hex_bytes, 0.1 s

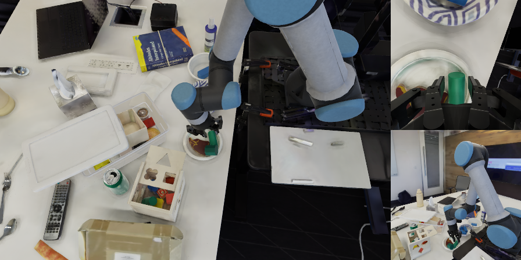R 59 924 459, 32 95 5, 94 -33 13, 37. Camera 964, 0 89 45, 100 0 0

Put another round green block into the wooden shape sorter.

7FE8047FF800800800900
